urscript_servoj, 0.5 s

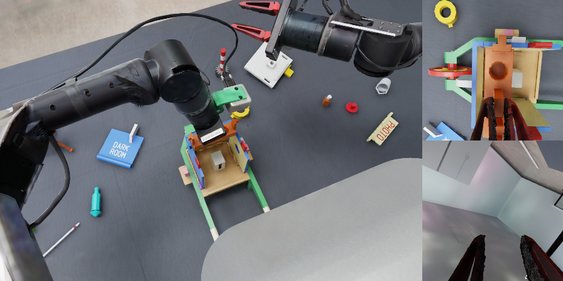R joints 41 123 -49 -76 -37 -133, 524 -138 395, 77 62 -16, -61 62 -50, 28. L joints -43 169 -82 -2 75 4, 421 -32 223, -1 -26 -97, -100 3 0, 8. Camera 169 79 783, 37 -16 -91, -40 -92 0
servoj([0.7210, 2.1538, -0.8522, -1.3318, -0.6453, -2.3261]) # right
rq_move(181) # right
servoj([-0.7583, 2.9474, -1.4227, -0.0268, 1.3047, 0.0680]) # left
rq_move(234) # left

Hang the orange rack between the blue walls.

rq_move(179) # right
servoj([-0.7238, 2.9506, -1.4286, 0.0030, 1.3039, 0.0724]) # left
rq_move(255) # left
